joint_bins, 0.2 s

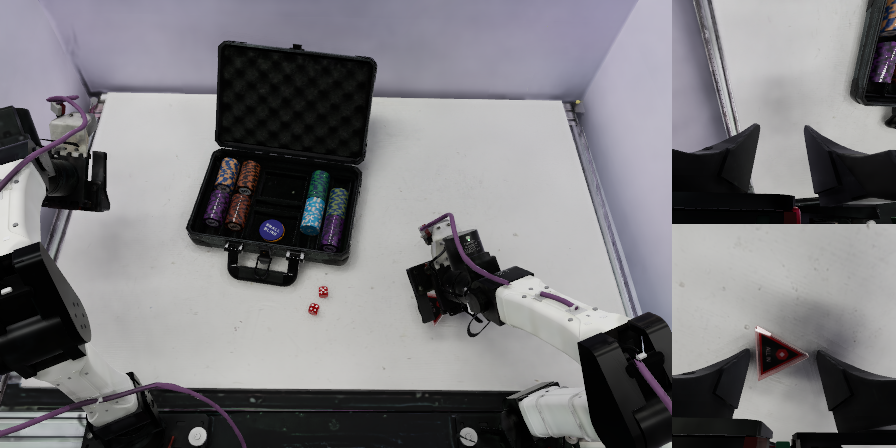R joints 22 76 30 -14 1 1, 245 -204 18, 48 19 -86, 37 -93 0, 83. L joints 24 96 80 -44 17 25, 373 436 151, 56 -7 -83, -11 -99 2, 58. Camera -164 9 954, 52 -1 -85, 0 -100 1

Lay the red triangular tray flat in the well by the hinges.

128 128 128 128 128 128 230 128 128 128 128 128 128 159
